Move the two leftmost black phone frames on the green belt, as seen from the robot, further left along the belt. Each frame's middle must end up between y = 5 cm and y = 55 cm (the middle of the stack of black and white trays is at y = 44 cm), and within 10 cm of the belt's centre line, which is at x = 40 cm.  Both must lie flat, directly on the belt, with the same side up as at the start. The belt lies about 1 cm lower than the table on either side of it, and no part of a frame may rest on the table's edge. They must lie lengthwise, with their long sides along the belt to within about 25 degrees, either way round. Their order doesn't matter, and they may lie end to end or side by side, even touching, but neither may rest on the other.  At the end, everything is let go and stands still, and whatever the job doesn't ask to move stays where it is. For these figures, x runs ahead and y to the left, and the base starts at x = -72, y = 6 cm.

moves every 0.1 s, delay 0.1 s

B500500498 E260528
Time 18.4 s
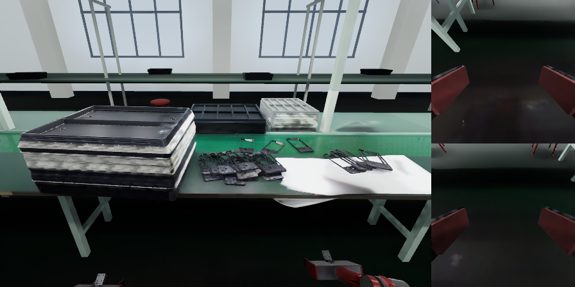C524 R604697395498568573600501502092e612659262 L399706377502566575600499499092e393662243 E498525

L501498500 E260528
L501498500 E306510
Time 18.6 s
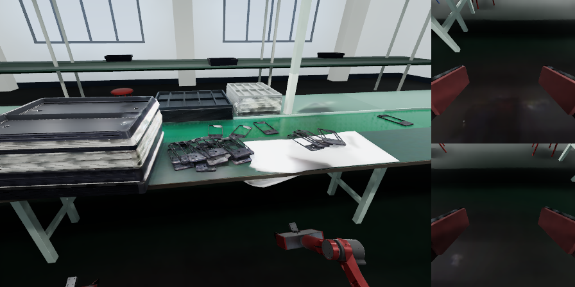C528 R580691401487568572599501517092e607653271 L380700354491566575599499513092e394656221 E484528

E377501
E448501
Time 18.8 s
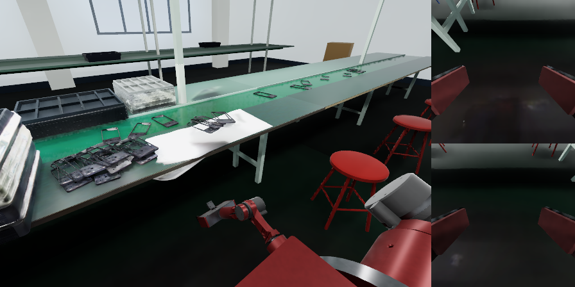C530 R488696423453568557578501563092e575658323 L337705284455566561580499560092e414661174 E460530

E489501
hold
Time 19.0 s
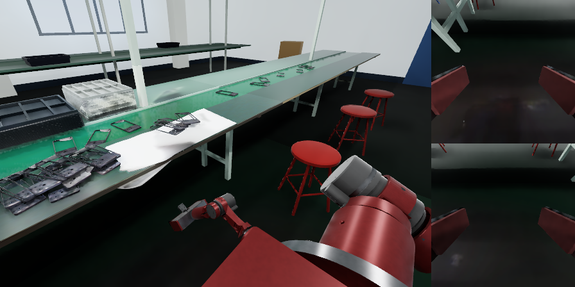C529 R456695418444568548566501575092e558657334 L330703256446565553569499573092e424660161 E452530

R504501502e503500501
R516503509498503500500e510499505
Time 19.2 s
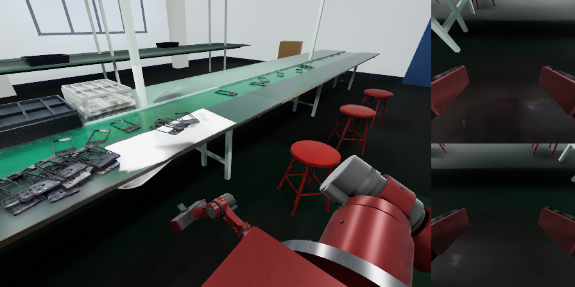C529 R455695419444568548566501575092e558657335 L330703255446565552569499573092e424660160 E452530

R533505517496506500500e520498511
R549506525494507499500e531496516
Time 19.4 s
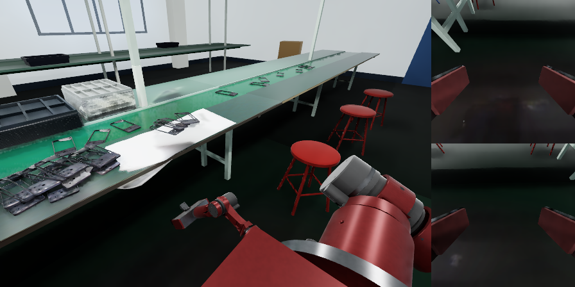C529 R460695421445569548568503573092e561657336 L330703255446565552569499573092e424660160 E452530

R563505531493509499500e540492521
R575500536492512499500e549488524
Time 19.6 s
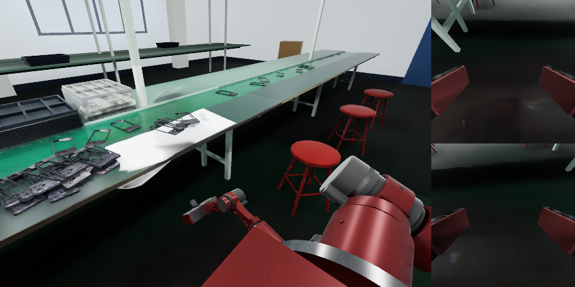C529 R471697427449571548573506569092e569655340 L330703255446565552569499573092e424660160 E452530

R585494538491513499500e556482527
R591485539492514500500e562475528
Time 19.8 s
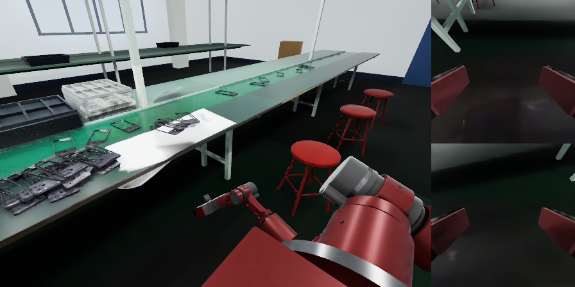C529 R488696435454575547579511561092e580652346 L330703255446565552569499573092e424660160 E452530

R594474538492515500500e565467528
R594462535492514500500e566458528
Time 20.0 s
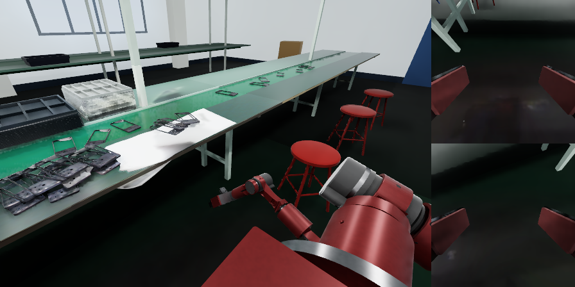C529 R508693443459578547585515550092e593647352 L330703255446565552569499573092e424660160 E452530

R591450531493513500500e566449528
R584440525494513499500e564439526
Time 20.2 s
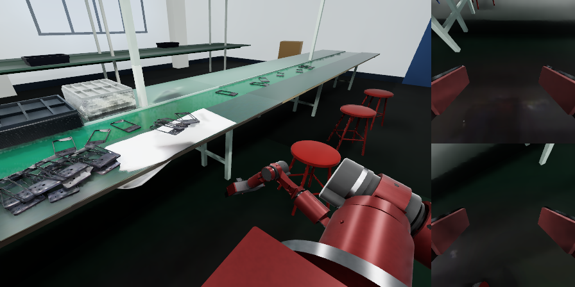C529 R528684450463581546590518540092e607637358 L330703255446565552569499573092e424660160 E452530

R574429519494512499500e558431525
R564420513494510499500e552423524
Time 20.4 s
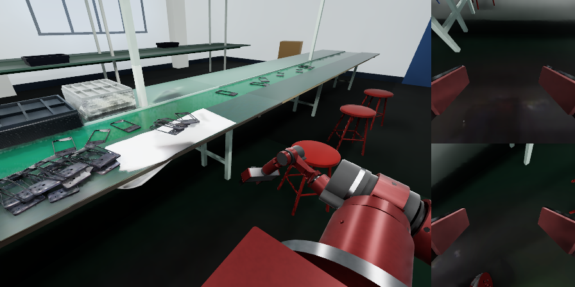C529 R545670454468583545593520530092e620623363 L330703255446565552569499573092e424660160 E452530

R550415506495509498500e543417521
R535416496495507497500e533414518
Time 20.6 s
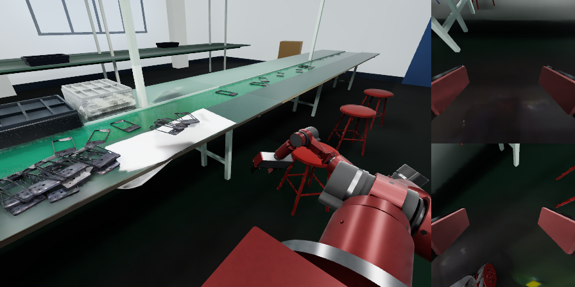C529 R558653456471585543595521521092e631607368 L330703256446565552569499573092e424660160 E452530

R524417489495505496500e524412515
R512421483495504495500e513413513
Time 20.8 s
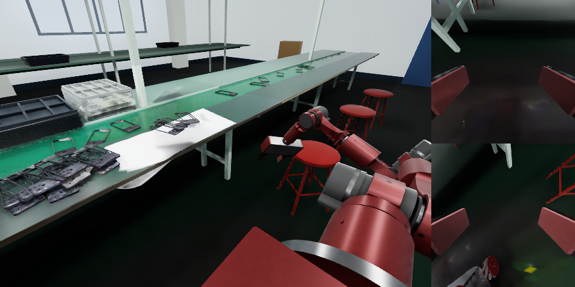C529 R565634454475588541597520515092e637588371 L330703255446565552569499573092e424660160 E452530

R502425478495503494500e504414511
R495435473494502493500e495421509
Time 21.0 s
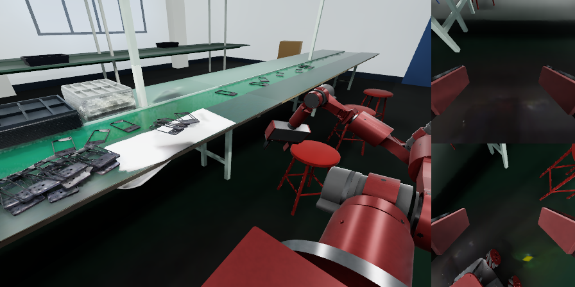C529 R567618450480590538598517511092e640570374 L330703256446566552569499573092e424660160 E452530

R492442471495501493500e490429505
R486449470496500493500e485435503
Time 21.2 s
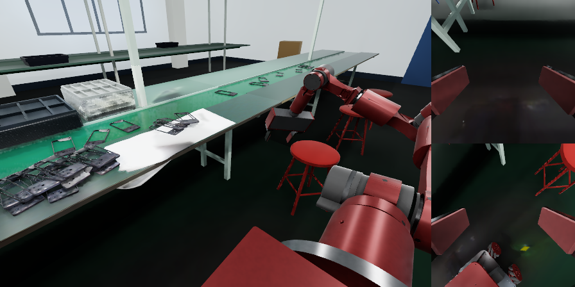C529 R565604444485593534599513509092e639553375 L330703255446566552569499573092e424660160 E452530

R486460470496501492500e482443502
R487467473496500493500e481452501
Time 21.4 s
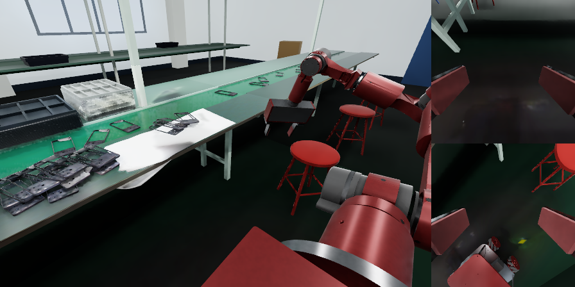C529 R562594437490595531599508508092e636540376 L330703255446566552569499573092e424660160 E452530

R489476478497500494500e484463500
R491483484498500495500e487474500
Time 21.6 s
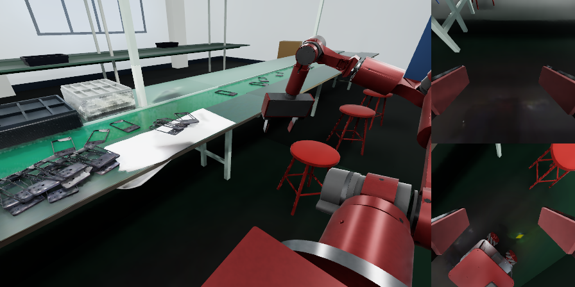C529 R560588432495596528600503507092e632531376 L330703255446566552569499573092e424660160 E452530

R496491490e493486500
R499497497e498495499
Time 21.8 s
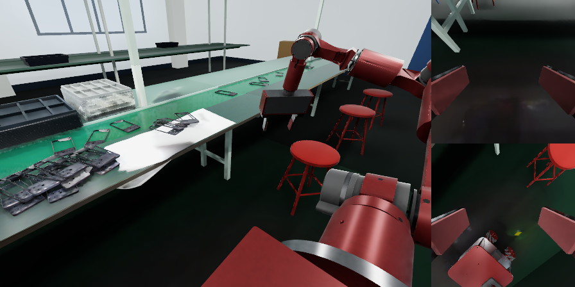C529 R558585429498596527600500507092e629526376 L330703255446566552569499573092e424660160 E452530

hold
hold
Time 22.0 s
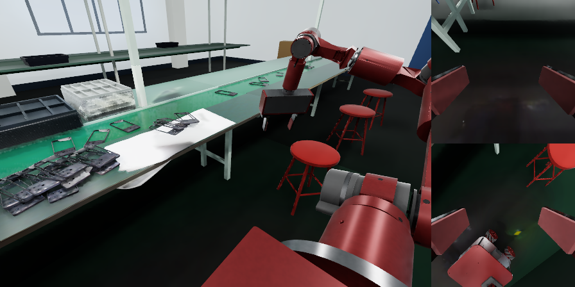C529 R558584428498596527600500508092e629525376 L330703255446566552569499573092e424660160 E452530

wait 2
B504499506
B508499512
B511498517
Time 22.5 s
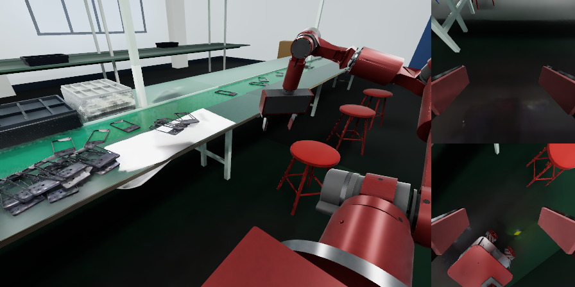C529 R558584428498596527600500508092e628525376 L329703255446566552568499573092e424660160 E452530

B514497519
B514497521
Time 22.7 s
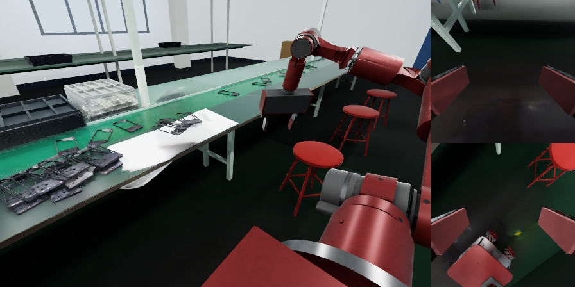C529 R557584429498596527600500508092e628525377 L329703255445566552568499573092e424660160 E452530

B515496522
B515496522
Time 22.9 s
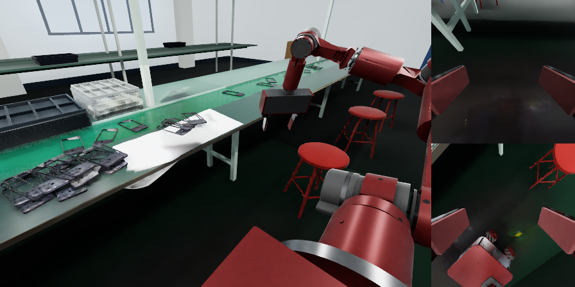C530 R553583424498596527600500508092e624523373 L325702251445566552568499573092e421658156 E452530

B515496522
B515496522
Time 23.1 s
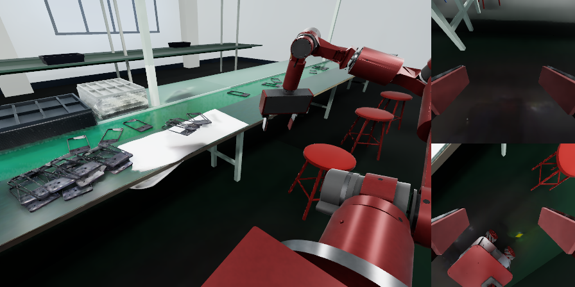C530 R558587427498596527600500507092e629528375 L329706255446566553569499573092e424663160 E452530

B514496522
B514496522
